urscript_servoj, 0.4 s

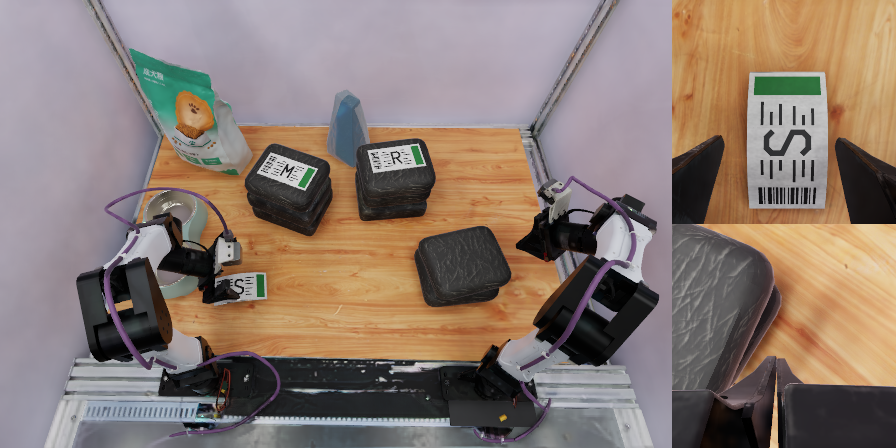R joints -39 90 66 -62 -51 -70, 282 -395 129, 53 56 -63, 60 -78 -18, 0. L joints 17 86 46 -61 49 105, 220 262 58, 10 -76 -65, -99 -13 0, 84. Camera -156 6 947, 51 2 -86, 2 -100 -1
servoj([-0.6858, 1.5661, 1.1584, -1.0743, -0.8844, -1.2153]) # right
rq_move(255) # right
servoj([0.2951, 1.5011, 0.8052, -1.0658, 0.8602, 1.8257]) # left
rq_move(1) # left

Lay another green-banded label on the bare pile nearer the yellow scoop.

servoj([0.2934, 1.5315, 0.7457, -0.9857, 0.8623, 1.8200]) # left
rq_move(0) # left
